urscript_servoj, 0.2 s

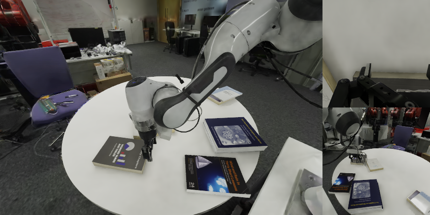R joints -19 54 51 -105 -51 127 16, 533 282 53, -9 -3 -100, -66 75 4, 87. Camera 228 464 562, 63 -50 -60, -64 -77 -3
servoj([-0.3260, 0.9380, 0.8897, -1.8362, -0.8925, 2.2100, 0.2780])
rq_move(1)

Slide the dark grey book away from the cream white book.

servoj([-0.2784, 0.9478, 0.8087, -1.8551, -0.9475, 2.2827, 0.3507])
